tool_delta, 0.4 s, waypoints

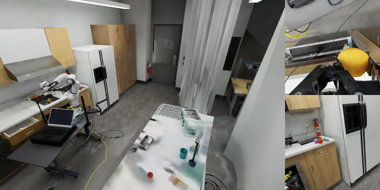R -1595 1160 1960, -3 100 3, -59 0 -81, 42. Camera 1543, 0 48 88, 100 0 0

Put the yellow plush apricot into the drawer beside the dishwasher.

R504686507498505504460
